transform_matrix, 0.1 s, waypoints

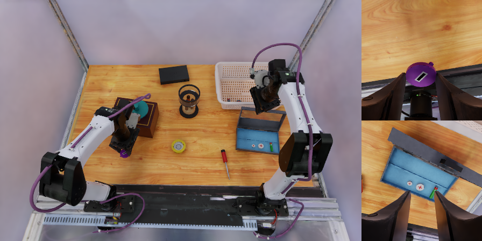R 356 -309 181, 33 10 -94, 36 -93 3, 33. L 196 253 101, 8 -1 -100, -26 -97 -1, 41. Camera -167 0 976, 50 3 -86, 2 -100 -2
right matrix: 0.873 0.359 0.331 0.356 0.347 -0.933 0.097 -0.309 0.343 0.030 -0.939 0.181; gripper: 0.033
left matrix: 0.963 -0.256 0.081 0.196 -0.255 -0.967 -0.014 0.253 0.081 -0.008 -0.997 0.101; gripper: 0.041

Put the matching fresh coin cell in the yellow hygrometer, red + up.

right matrix: 0.848 0.468 0.248 0.311 0.450 -0.884 0.127 -0.322 0.279 0.005 -0.960 0.135; gripper: 0.032
left matrix: 0.964 -0.255 0.079 0.196 -0.255 -0.967 -0.013 0.253 0.079 -0.008 -0.997 0.102; gripper: 0.000
